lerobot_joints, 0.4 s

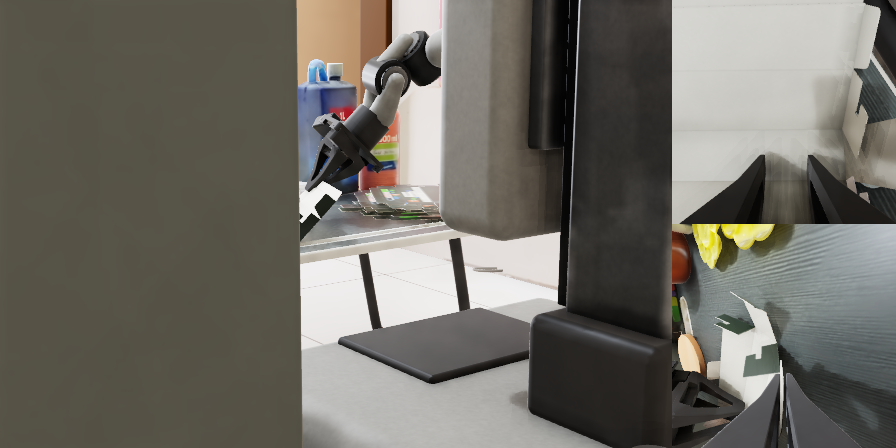R joints -37 25 -34 -57 87 57 -4, 531 -116 50, 23 65 -72, -5 -73 -68, 4. L joints -42 22 -62 -59 5 -16 -62, 438 9 15, -24 -62 -75, -92 38 -2, 26. Camera -611 626 247, 81 -56 -18, -57 -82 0
{"right_j1.pos": -37.1, "right_j2.pos": 25.4, "right_j3.pos": -33.5, "right_j4.pos": -57.0, "right_j5.pos": 87.5, "right_j6.pos": 57.2, "right_j7.pos": -4.4, "right_grip.pos": 4, "left_j1.pos": -42.1, "left_j2.pos": 22.0, "left_j3.pos": -61.9, "left_j4.pos": -59.1, "left_j5.pos": 4.6, "left_j6.pos": -15.7, "left_j7.pos": -61.7, "left_grip.pos": 28}

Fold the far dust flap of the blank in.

{"right_j1.pos": -37.0, "right_j2.pos": 27.7, "right_j3.pos": -35.6, "right_j4.pos": -61.1, "right_j5.pos": 80.0, "right_j6.pos": 54.6, "right_j7.pos": -11.9, "right_grip.pos": 0, "left_j1.pos": -41.8, "left_j2.pos": 22.2, "left_j3.pos": -62.7, "left_j4.pos": -59.4, "left_j5.pos": 4.6, "left_j6.pos": -14.6, "left_j7.pos": -61.2, "left_grip.pos": 28}
